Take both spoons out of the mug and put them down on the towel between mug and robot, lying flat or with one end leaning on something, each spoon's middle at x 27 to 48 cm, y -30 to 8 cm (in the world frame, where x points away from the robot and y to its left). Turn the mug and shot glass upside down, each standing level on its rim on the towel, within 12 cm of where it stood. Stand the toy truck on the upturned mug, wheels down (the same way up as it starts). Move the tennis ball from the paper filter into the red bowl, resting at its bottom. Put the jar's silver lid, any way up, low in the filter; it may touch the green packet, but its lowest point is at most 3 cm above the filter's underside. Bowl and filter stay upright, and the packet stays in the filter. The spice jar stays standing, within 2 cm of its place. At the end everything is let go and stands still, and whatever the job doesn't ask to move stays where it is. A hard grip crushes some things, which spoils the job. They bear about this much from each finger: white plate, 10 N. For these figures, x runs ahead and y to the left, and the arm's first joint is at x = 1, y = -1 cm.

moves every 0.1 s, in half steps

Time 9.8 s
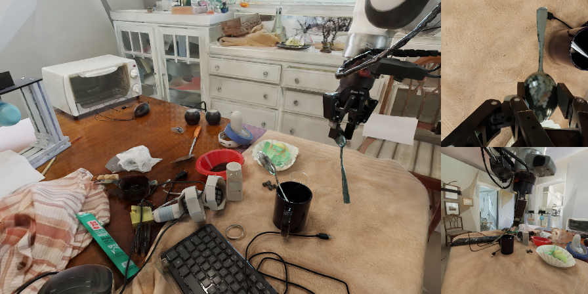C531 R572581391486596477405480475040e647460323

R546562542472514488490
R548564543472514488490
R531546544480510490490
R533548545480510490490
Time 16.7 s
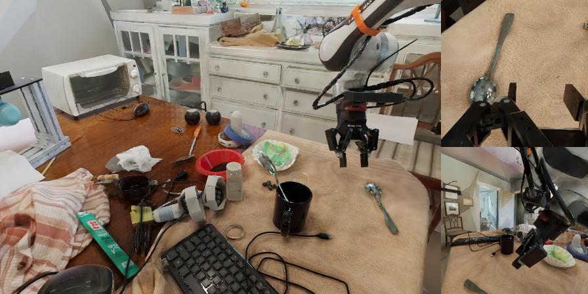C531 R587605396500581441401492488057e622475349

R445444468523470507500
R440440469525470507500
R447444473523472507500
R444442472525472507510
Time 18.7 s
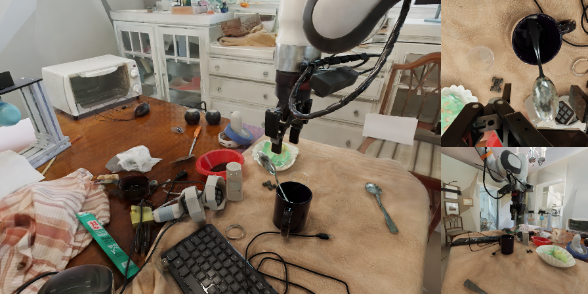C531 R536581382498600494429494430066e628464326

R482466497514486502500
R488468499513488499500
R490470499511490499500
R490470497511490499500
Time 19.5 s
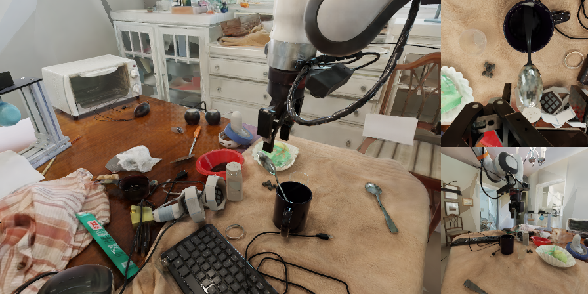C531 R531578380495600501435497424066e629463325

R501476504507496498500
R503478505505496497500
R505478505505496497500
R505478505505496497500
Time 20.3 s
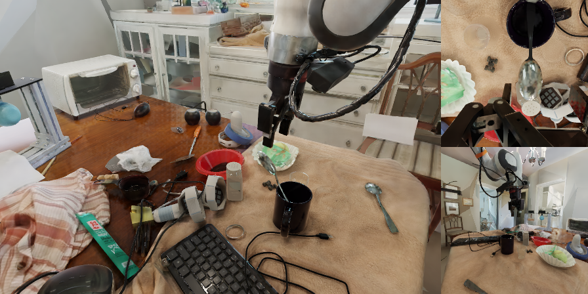C531 R531575380495600504436500423066e630463324

R504502501
hold
hold
hold
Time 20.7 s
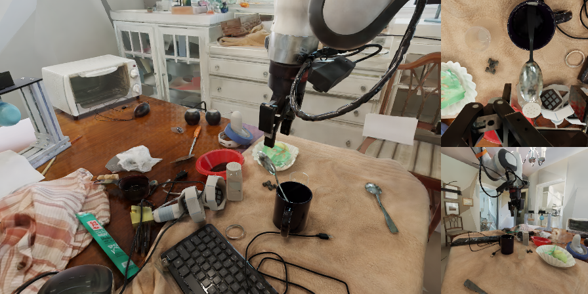C531 R531575380496600503436500423066e630463324

hold
hold
hold
hold
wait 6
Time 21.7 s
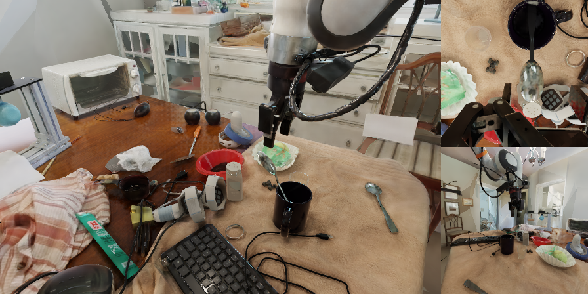C531 R531575381496600503436500423066e630463324

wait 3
R496522507496500507500
R492546514492498514500
R492544514492498514500
R494556513494496513500
R495556509497498512500
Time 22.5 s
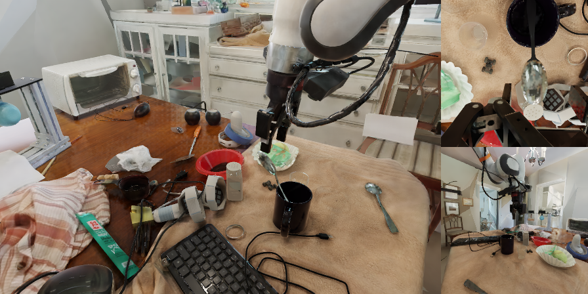C531 R530581383493600500436495423066e627464326

R495554505497498512500
R498544501497498510500
R499536502498498508500
R499530502500498508500
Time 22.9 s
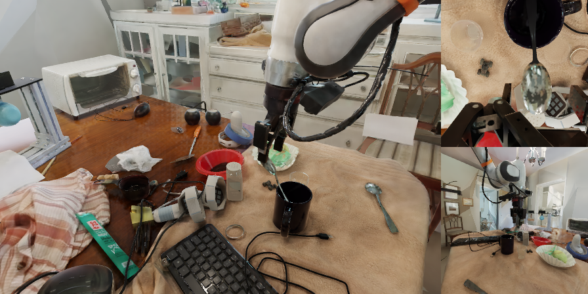C531 R529587383491600499436494424066e623466327

R500526500500498508500
R500526500500498508500
R502520499498498506500
R502520499498498506500
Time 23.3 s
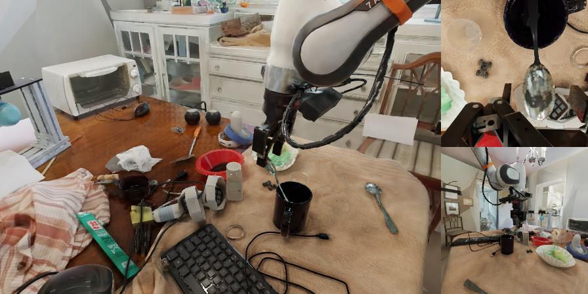C531 R528590383491600500436494424066e622467328

R501520498498496506500
R501520498500496508500
R501516498500498508500
R501512498498498506500
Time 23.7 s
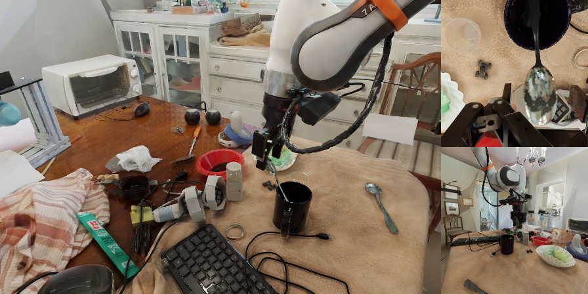C531 R528592384491600500436494423066e621467328

R503508497498498506500
R501504496498498506500
R501504496498498506500
R501502496498498506500
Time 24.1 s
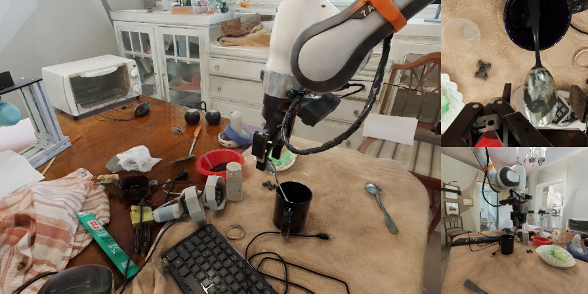C531 R528593384490600499436493423066e620467329

R503504497498498506460
R505502497501498504460
R505500497501500502460
R503498497499500502460
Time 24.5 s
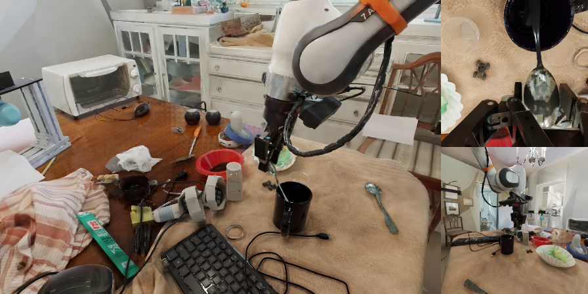C531 R528594384488599499437492423042e620467329

R501494496499500502460
R501492498500500500463
R502494499500500500463
R502494499500500500463
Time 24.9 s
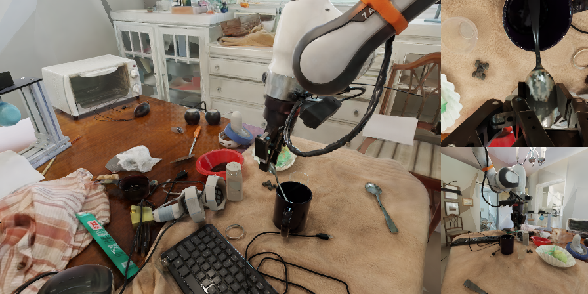C531 R528593383488599499437491423037e621467329

R502496499
R502498499
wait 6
R493472509
R485442517
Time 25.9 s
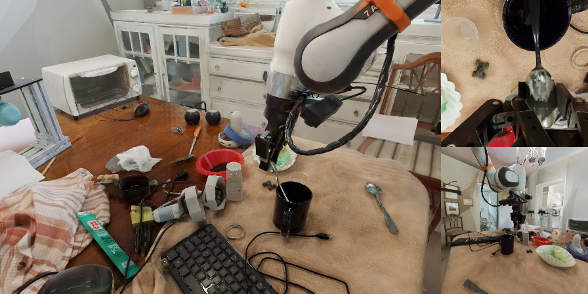C531 R528593383487599499437491423037e621467329

R476406526
R467380536
R467368545
R470366548501504496490
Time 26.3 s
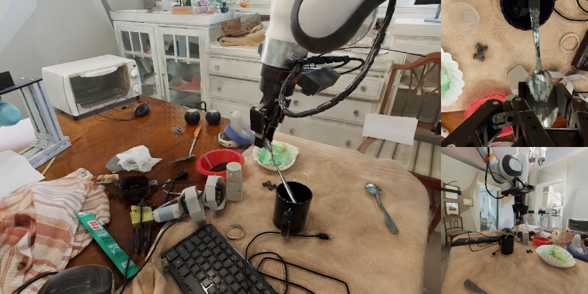C531 R525579385486599498438490422037e625465327

R507414535490518491490
R542460522483530485490
R568510509478538483490
R575536498474540482490
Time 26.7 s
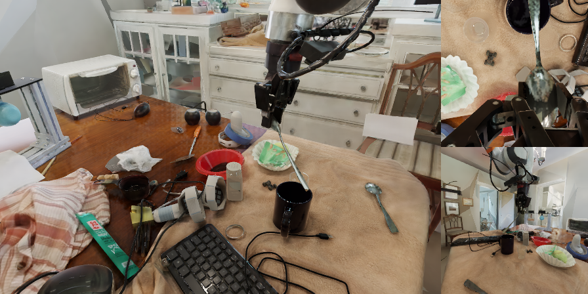C531 R530569388491599491429488430037e628464327

R562538493477536487490
R562546488479536488490
R562550486479536488490
R560550486479534488490
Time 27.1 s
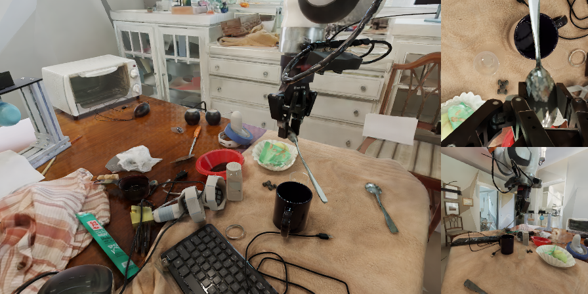C531 R540576387495598481419485443037e629464329

R564554487478534490490
R564558487478536490490
R563560489479536488490
R563564489479536488490
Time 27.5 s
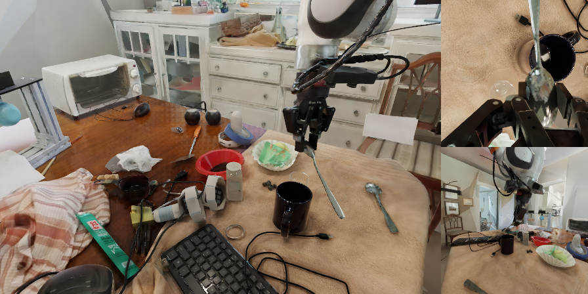C531 R551584384496596471411484458037e630464330

R561566490479536488490
R560568492479534486490
R560570492477536485490
R562572493477536485490
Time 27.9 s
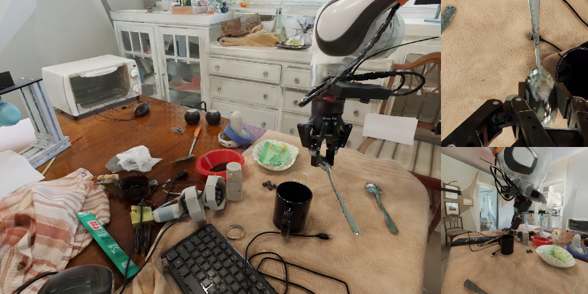C531 R561594382496592462405485473037e629465332

R560570494477536485490
R562568495477536485490
R562568495477536485490
R559564496479534486490
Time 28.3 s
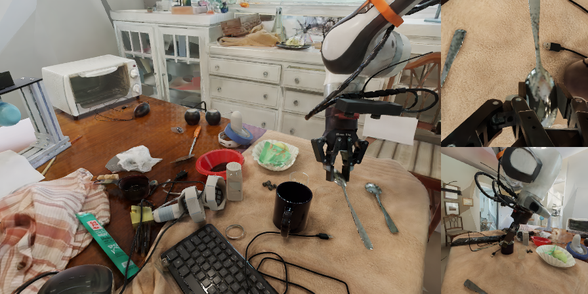C531 R571603379494588452401488489037e627467336

R561564497477536485490
R563564497478536483490
R559560498478534483490
R552558500479530486490
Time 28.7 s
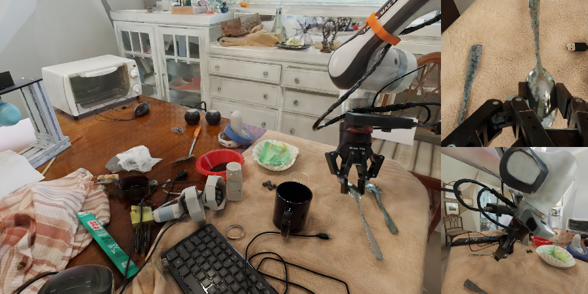C531 R581612377491582444400493505037e625469341

R541550501483526487490
R532544503486522490490
R526538505488518490490
R517528507492514492490
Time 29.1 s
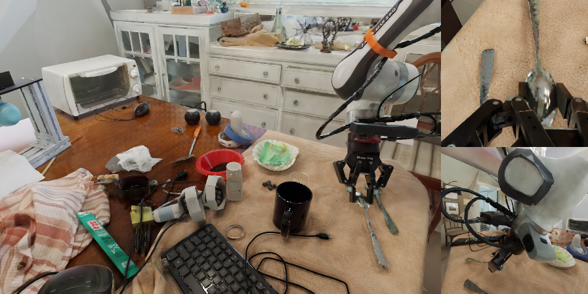C531 R586617376489579440401497514037e623472345

R508526508495510495490
R503524511497508495490
R501526513497506495490
R500528515499504496490
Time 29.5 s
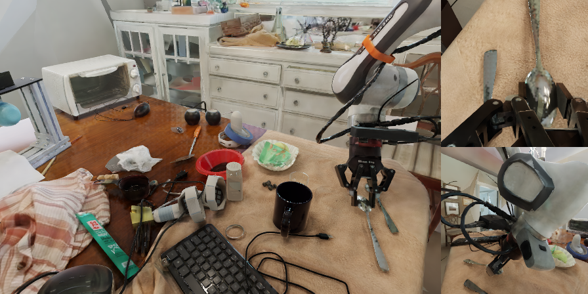C531 R588620375489578438401499516037e622473346

R500530516
R497530518
R496526520
R493524523
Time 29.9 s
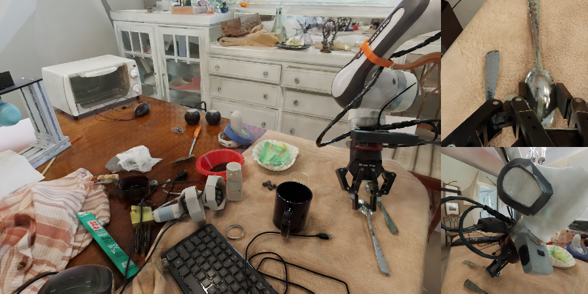C531 R589622374489577437401500517037e621474347

R493520523
R493518525
R493518525
R493518525
R495518524
R496516520
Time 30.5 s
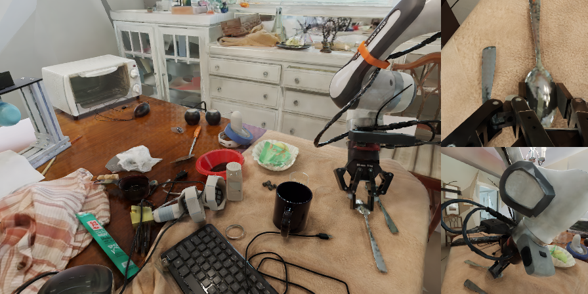C531 R588623376489577438402500518037e620475348

R500512515
R502508509
R503502505
hold
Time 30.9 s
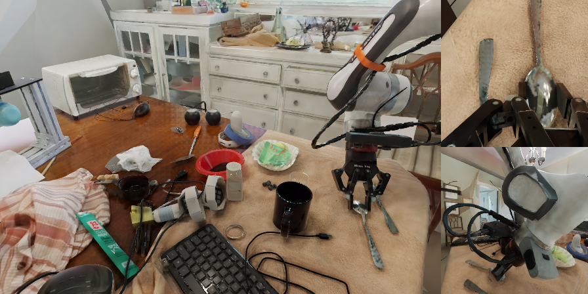C531 R587624377489578438402500518037e619477349

hold
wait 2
R502498499500502500519
R502498499500502500519
R503498497500500500519
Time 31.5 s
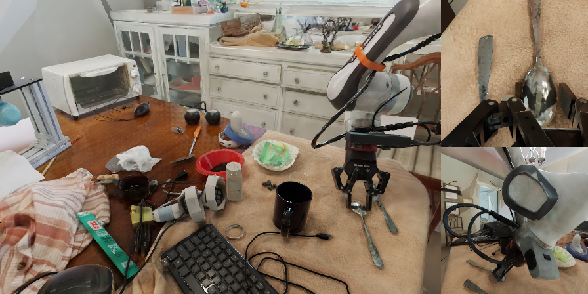C531 R588624378489579439402500518048e619477349

R502496492498500501512
R501496490
R501496490
R501496490
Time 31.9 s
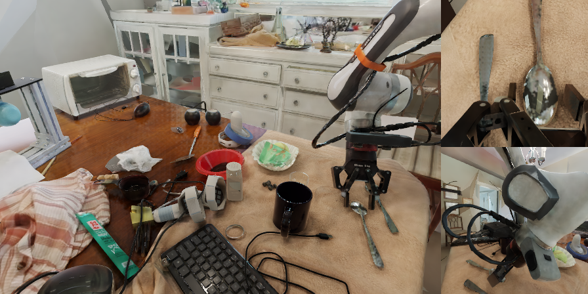C531 R588625378489579439402500518056e619477349

R499494489
R498494491
R498494493
R497494495
